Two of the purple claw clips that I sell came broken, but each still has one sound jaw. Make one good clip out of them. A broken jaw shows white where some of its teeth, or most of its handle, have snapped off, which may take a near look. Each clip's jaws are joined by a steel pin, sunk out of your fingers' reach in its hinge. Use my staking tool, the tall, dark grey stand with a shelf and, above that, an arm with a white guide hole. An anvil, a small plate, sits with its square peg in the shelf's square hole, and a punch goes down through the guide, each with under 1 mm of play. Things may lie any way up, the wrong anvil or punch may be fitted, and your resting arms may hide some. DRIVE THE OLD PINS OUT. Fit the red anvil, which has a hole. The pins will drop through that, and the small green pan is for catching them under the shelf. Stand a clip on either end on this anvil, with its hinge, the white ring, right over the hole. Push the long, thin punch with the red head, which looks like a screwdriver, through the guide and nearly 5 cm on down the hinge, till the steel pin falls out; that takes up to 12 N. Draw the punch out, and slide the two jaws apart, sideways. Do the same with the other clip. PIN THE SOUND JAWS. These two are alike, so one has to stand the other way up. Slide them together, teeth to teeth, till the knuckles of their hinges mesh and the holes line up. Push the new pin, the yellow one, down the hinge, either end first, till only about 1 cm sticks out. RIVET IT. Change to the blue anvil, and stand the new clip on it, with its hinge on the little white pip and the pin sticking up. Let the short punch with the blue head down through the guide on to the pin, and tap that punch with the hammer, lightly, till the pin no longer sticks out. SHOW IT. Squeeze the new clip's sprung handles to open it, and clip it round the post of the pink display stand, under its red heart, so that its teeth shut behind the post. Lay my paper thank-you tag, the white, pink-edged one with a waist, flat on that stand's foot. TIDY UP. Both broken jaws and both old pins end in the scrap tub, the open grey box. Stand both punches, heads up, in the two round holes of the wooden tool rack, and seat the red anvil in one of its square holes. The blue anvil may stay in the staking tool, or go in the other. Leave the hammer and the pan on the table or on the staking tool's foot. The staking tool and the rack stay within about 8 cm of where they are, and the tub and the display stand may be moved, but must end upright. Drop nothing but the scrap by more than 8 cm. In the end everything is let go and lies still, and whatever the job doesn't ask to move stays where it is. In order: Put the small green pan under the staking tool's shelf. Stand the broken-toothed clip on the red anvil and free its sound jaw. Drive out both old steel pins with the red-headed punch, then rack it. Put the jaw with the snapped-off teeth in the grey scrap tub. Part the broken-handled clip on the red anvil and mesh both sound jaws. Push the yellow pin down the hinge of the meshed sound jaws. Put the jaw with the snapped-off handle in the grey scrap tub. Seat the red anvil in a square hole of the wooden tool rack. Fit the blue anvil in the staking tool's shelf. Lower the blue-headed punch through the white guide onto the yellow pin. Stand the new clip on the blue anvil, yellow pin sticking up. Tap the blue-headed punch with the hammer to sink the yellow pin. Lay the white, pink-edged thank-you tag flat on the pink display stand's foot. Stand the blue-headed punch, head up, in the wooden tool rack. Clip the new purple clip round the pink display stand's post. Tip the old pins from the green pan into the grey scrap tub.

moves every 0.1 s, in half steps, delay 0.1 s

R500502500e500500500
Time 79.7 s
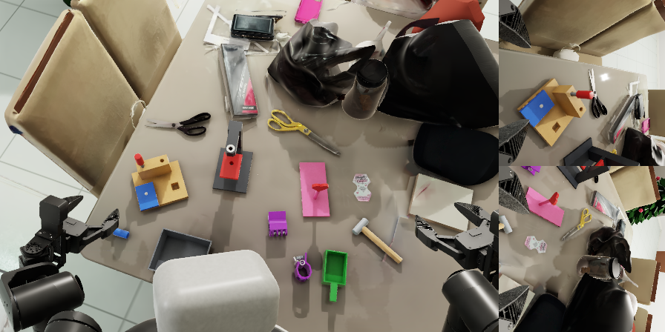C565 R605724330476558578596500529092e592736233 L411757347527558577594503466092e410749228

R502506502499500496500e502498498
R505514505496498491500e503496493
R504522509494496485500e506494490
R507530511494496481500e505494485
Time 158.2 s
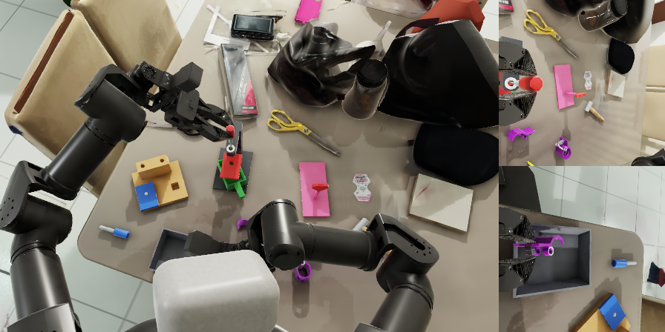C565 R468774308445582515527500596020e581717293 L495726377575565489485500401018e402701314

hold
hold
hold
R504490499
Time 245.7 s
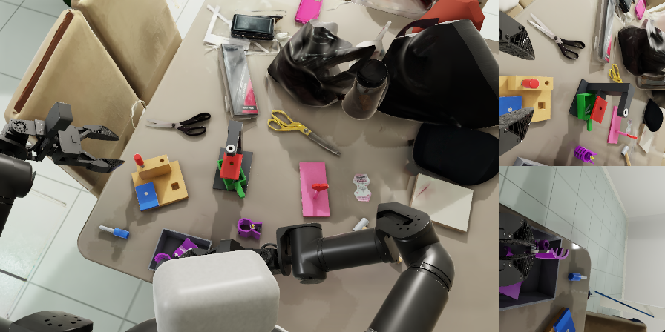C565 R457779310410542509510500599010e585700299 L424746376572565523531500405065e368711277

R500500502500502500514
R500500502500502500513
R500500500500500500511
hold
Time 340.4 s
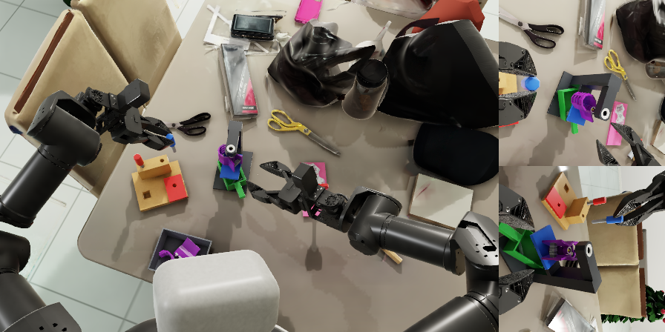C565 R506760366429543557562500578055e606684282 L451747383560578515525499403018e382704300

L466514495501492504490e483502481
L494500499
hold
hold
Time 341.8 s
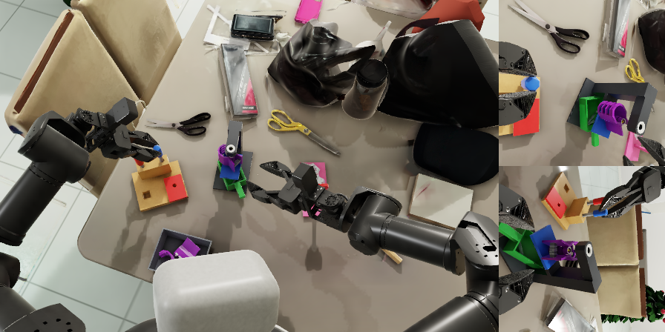C565 R506760366429543557562500578055e606684282 L444759382558579519531501405018e377709292

L500516498
L500514498
L500514500
L500516500
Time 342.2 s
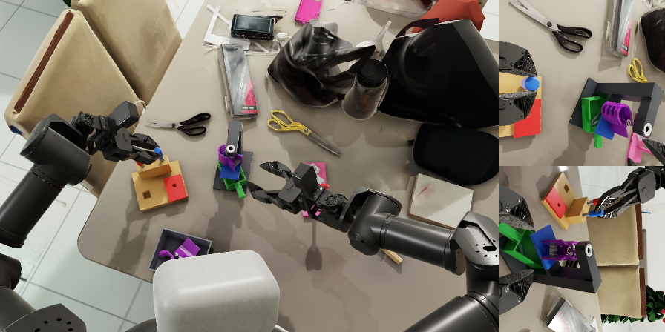C565 R506760366429543557563500578055e606684282 L444762382558579519531501405018e377710292

L500516498
L500514498
L500514498
L500512498
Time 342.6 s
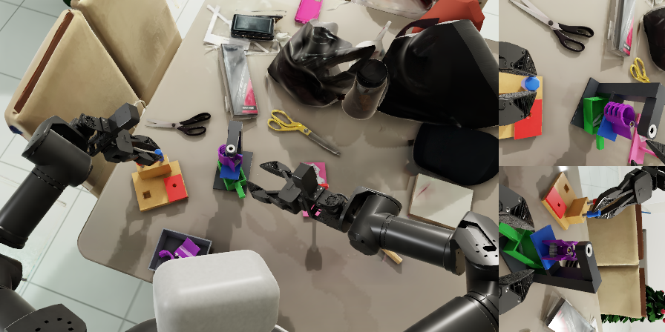C565 R506760366429543557563500578055e606684282 L444765382558579519531501405018e378711291

L500508498
L500506498
L500504498
L500504498
L500504498
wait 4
L500500500
L500500500498500500518
L500500500498500500518
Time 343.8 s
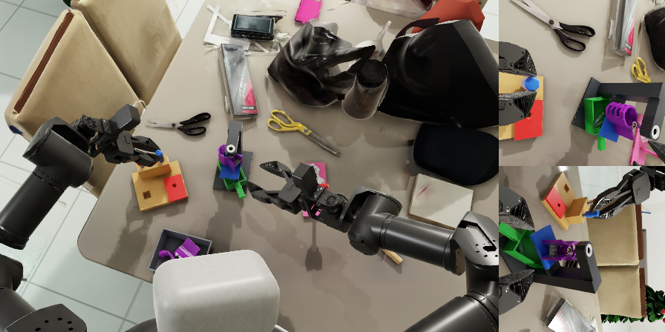C565 R506760366429543557563500578055e606684282 L444766382558579519531500405019e378711291

L500498502500500500515
L503492503502500500506
L501494504
L501496504
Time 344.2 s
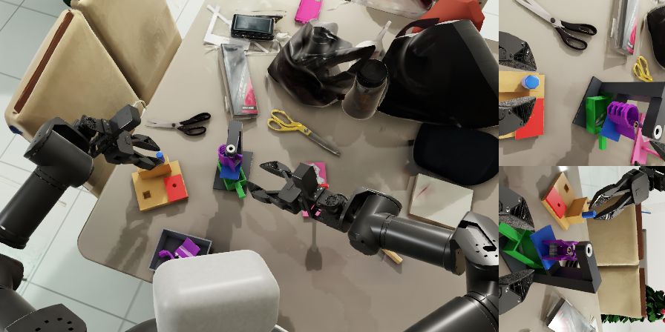C565 R506760366429543557563500578055e606684282 L444766382558579519531500405034e378711291

hold
hold
L487482497
L473464492
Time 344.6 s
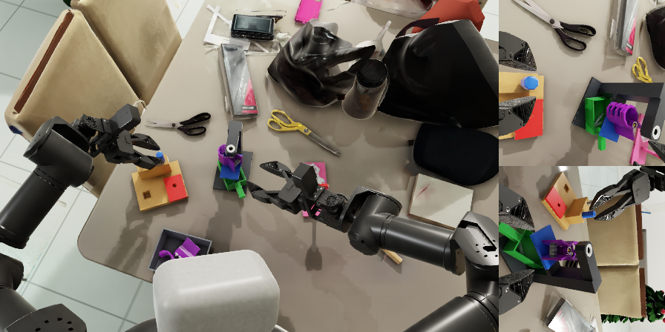C565 R506760366429543557563500578055e606684282 L443765382558579519531500405035e378710291

L474444494
L483436496
L489430498502500500505
L485432499502500500505
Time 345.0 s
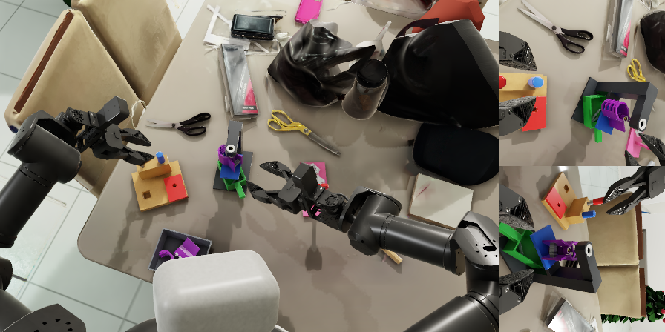C565 R506760366429543557563500578055e606684282 L439753380558579519531500405036e374706291

L491458498
L496486501
hold
hold
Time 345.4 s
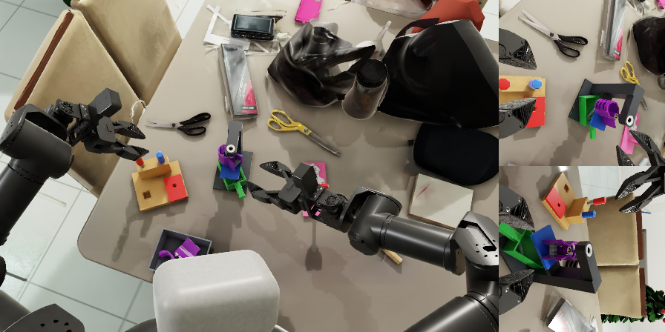C565 R506760366429543557563500578055e606684283 L438747380558579519531501405039e373703291

hold
R492500508
R483502514500502500500
R478502519
R478504519500502500500
R478502521
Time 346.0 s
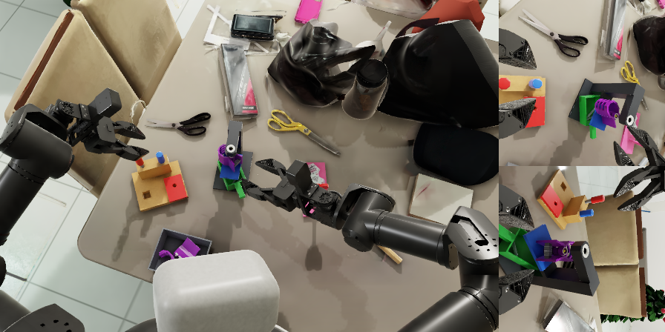C565 R502761369430543557563500577055e604685286 L438748380558579519531500405039e373703291

R478502519500504500500
R485502516
R485506514
R484510518
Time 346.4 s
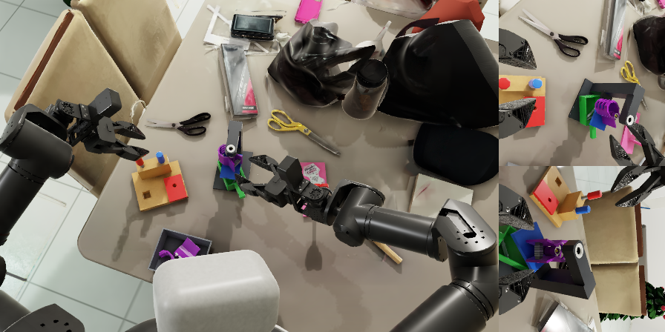C565 R498761372431543558565500576055e600686290 L438748380558579519531500405039e373703291

R480512519
R489508513
R494504510
R494504510
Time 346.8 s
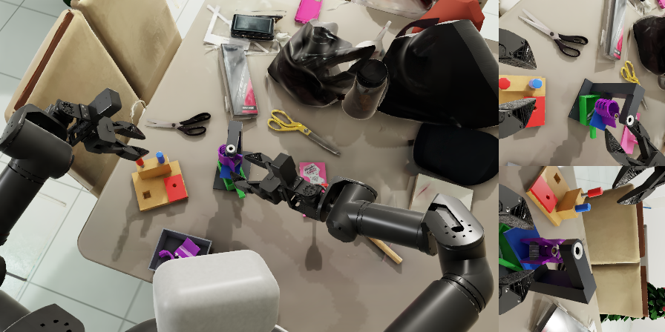C565 R495763374431543558565500576055e597687293 L438748380558579519531500405039e373703291

R494502508500500502460
R499500504500500500460
R501498504500500500460
R500498502500500500472
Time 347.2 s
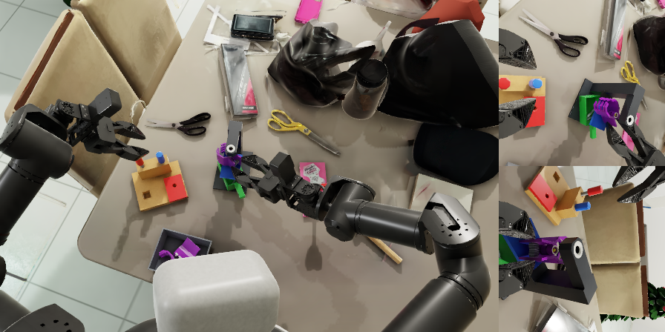C565 R494764375431543558565501576024e596688293 L438748380558579519531500405039e373703291

R498498502500500500480
R498498502502500500480
R498498502502500500480
R500490502
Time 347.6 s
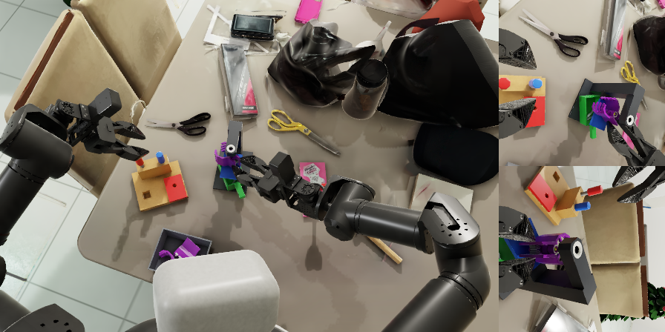C565 R494764375431543558565500576021e596688293 L438748380558579519531500405039e373703291

R500480502
R508482492
R517490486
R522498481
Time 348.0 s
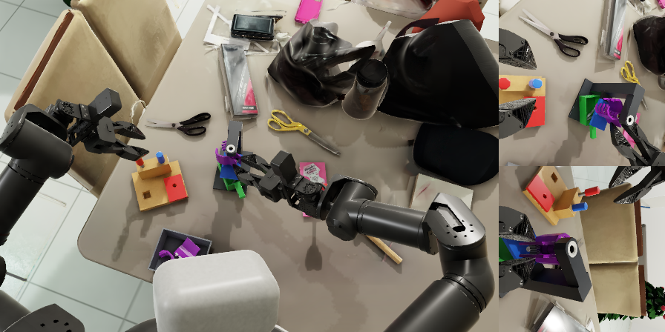C565 R496761374431543559565500576021e598686291 L438748380558579519531500405039e373703291

R520496479
R516496482
R517496484
R514496482
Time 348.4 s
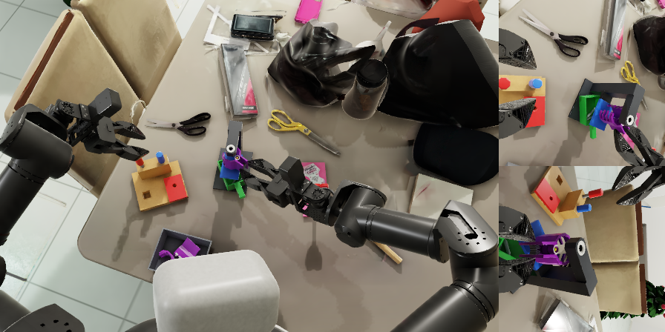C565 R500761371431543559565500576021e602686288 L438748380558579519531500405039e373703291

R513496485
R513496485
R511496487
R509498488
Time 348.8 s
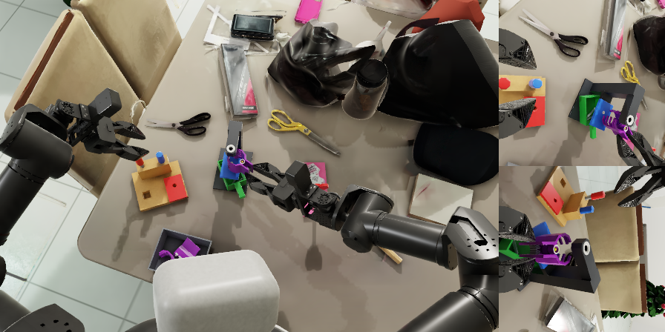C565 R504761368431543559565500576021e604685285 L438748380558579519531500405039e373703291

R508498490
R506498490
R506496490
R506496490
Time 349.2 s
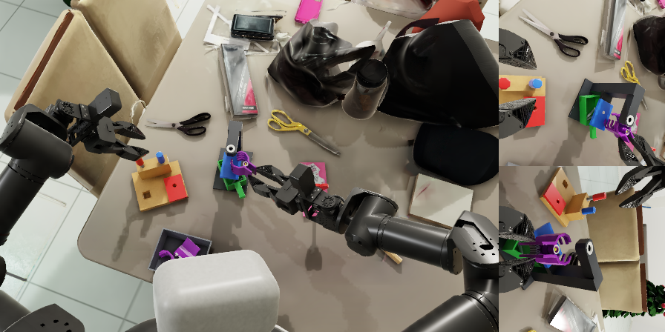C565 R506761366431543559565500576021e606685283 L438748380558579519531500405039e373703291

R505496493
R503494493
R503496493
R505498493
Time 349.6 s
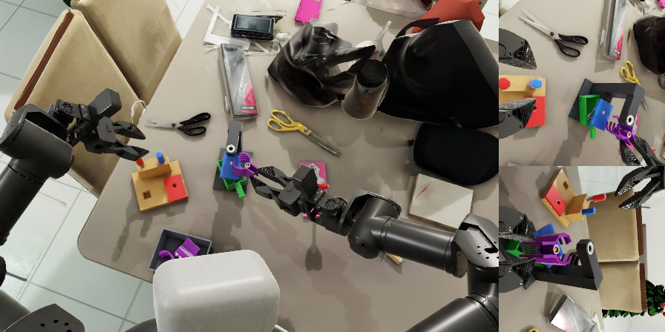C565 R507760366431542559565500576021e607684281 L438748380558579519531500405039e373703291

R505498493
R503498493
R503498493
R505498493
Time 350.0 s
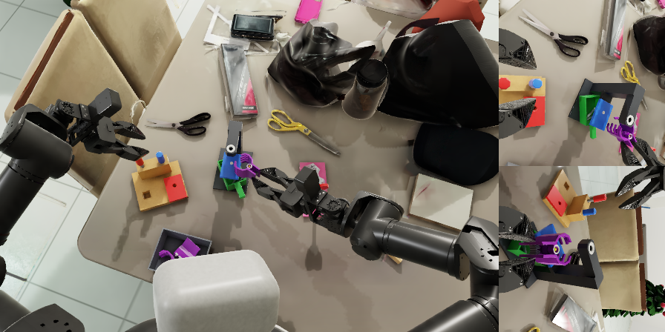C565 R508760365431542559565500576021e608684280 L438748380558579519531500405039e373703291

R505498493
R503498493
R503498493
R503496493
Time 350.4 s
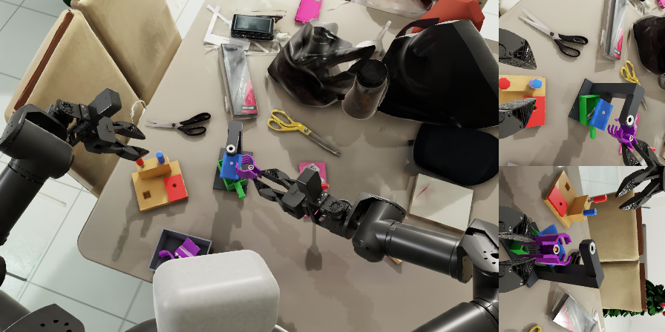C565 R509760364431542559565500576021e608684279 L438748380558579519531500405039e373703291

R503498493
R499498496
hold
hold
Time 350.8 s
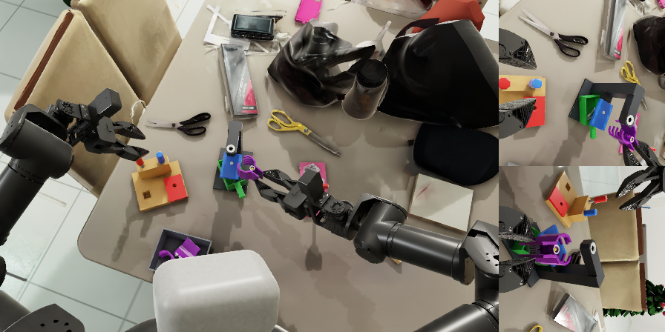C565 R509760363431542559565500576021e609684277 L438748380558579519531500405039e373703291

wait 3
R507504494500502502490e504504491
R531514483499508504490e516514470
R564532465497520507490e529524438
R592542446497528507490e537530410
R610546424495534507490e538524387
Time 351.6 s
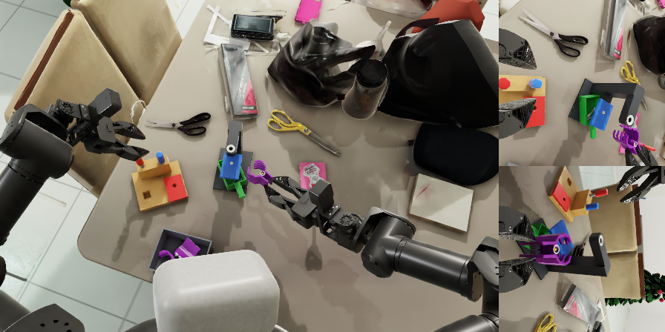C565 R518763359436540565572502570021e613687269 L438748380558579519531500405039e373703291

R625542410495538505490e533510374
R630536396496540501490e525492367
R629522392497540497490e514476372
R615512392495534495490e504460384
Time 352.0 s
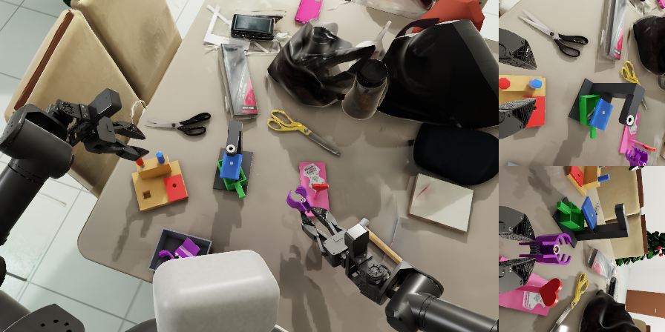C565 R548769338458539582590503544021e619686242 L438748380558579519531500405039e373703291

R597502404497528495490e497454406
R571494426497522495490e495458431
R541496454497512497490e495470462
R514496482e497488486
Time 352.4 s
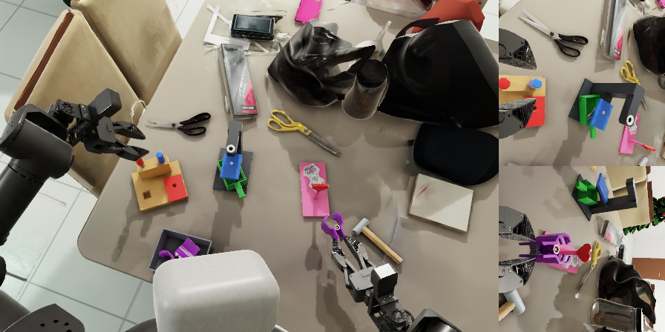C565 R562769324472542586595501531021e619680226 L438748380558579519531500405039e373703291

R503500497
R502500500
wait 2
R498508509
R496514519
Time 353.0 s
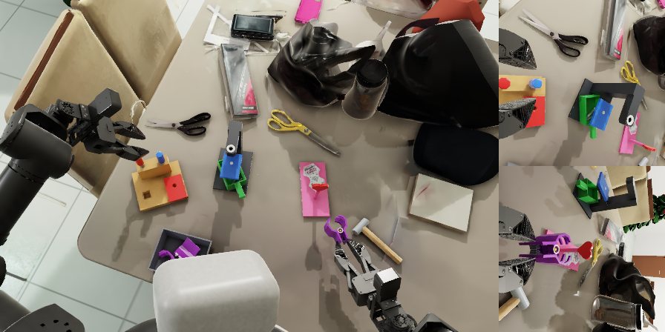C565 R563769323473542586595501530021e619679225 L438748380558579519531500405039e373703291

R495516524
R497516523498502498490
R495518524
R495512522
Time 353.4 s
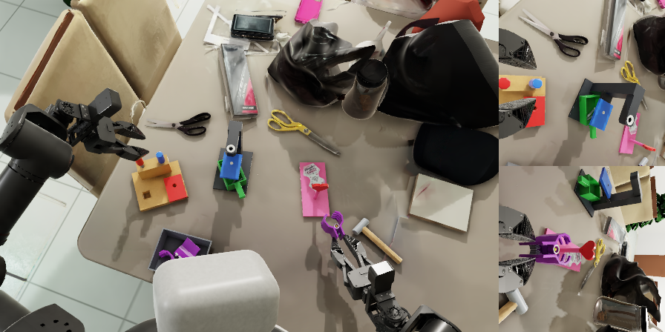C565 R562772327473543586596501529021e619682230 L438748380558579519531500405039e373703291

R497514521
R498514525
R496514528
R496516526
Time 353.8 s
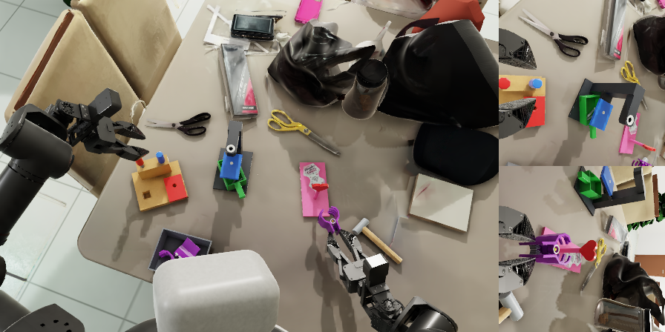C565 R560775331473543586596501529021e619686235 L438748380558579519531500405039e373703291

R498516525500502500490
R499512521
R497510523
R496512526
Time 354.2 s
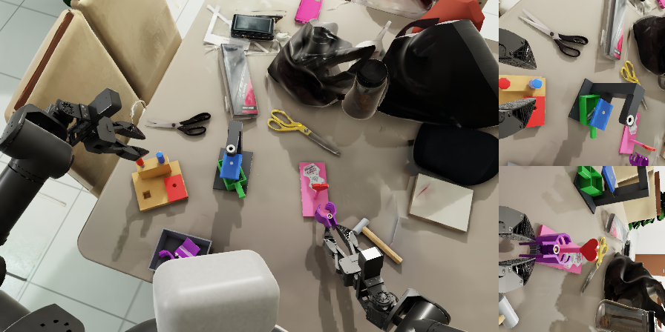C565 R559778335474544586596501529021e619689241 L438748380558579519531500405039e373703291

R494512528
R496512528
R496512528498500500490
R497508523
